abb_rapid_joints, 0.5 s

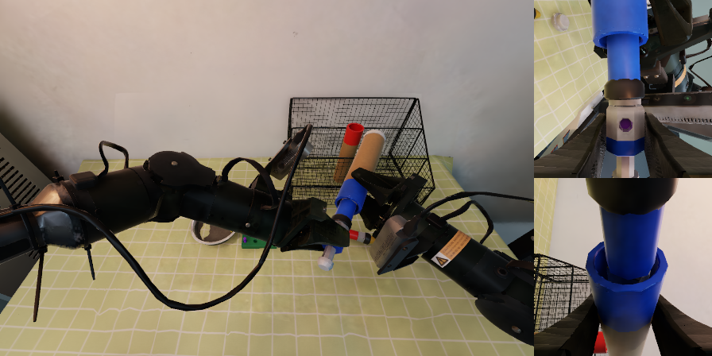R joints 20 61 -14 -20 -46 -78, 273 -121 262, 81 59 0, 0 0 100, 40. L joints -41 82 -56 -77 50 24, 173 -60 264, -8 -89 -44, -28 -41 87, 27. Camera 20 22 548, 69 2 -73, 1 -100 -2
T_ROB_R: MoveAbsJ [20.2,61.3,-14.3,-19.7,-45.6,-77.5], vmax, fine, tool0;
T_ROB_R: g_MoveTo 39.7;
T_ROB_L: MoveAbsJ [-41.1,82.5,-55.7,-77.2,50.1,23.9], vmax, fine, tool0;
T_ROB_L: g_MoveTo 27.0;

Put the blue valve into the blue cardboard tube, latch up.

T_ROB_R: MoveAbsJ [19.9,61.4,-14.3,-20.3,-45.5,-77.4], vmax, fine, tool0;
T_ROB_R: g_MoveTo 0.0;
T_ROB_L: MoveAbsJ [-39.7,90.3,-64.1,-76.6,51.5,23.2], vmax, fine, tool0;
T_ROB_L: g_MoveTo 23.5;
